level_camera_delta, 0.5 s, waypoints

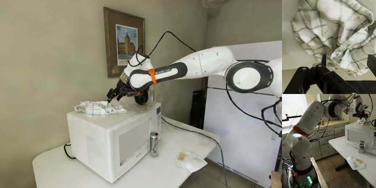R -174 230 820, -55 78 31, -59 -9 -81, 74. Camera 608, 0 23 97, 100 1 0

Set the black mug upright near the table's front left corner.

R570411482506505491501
